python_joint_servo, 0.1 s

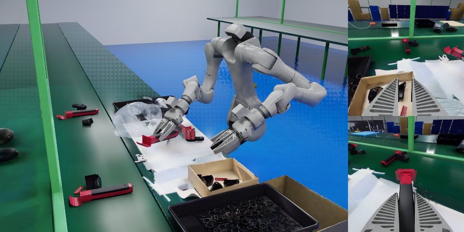R joints -68 -11 -40 -134 45 -65 -48, 482 110 90, 74 38 -56, 44 -90 -3, 40. L joints 128 18 -67 -146 -45 50 -32, 339 459 156, 81 -11 -57, -13 -99 1, 31. Camera 982 1678 803, -33 -88 -34, -94 35 0
right.servo_j([-1.192, -0.199, -0.705, -2.339, 0.786, -1.133, -0.839])
right.gripper.move(0.040)
left.servo_j([2.234, 0.309, -1.173, -2.550, -0.777, 0.880, -0.563])
left.gripper.move(0.031)

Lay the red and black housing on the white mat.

right.servo_j([-1.234, -0.135, -0.778, -2.335, 0.757, -1.153, -0.926])
right.gripper.move(0.009)
left.gripper.move(0.033)
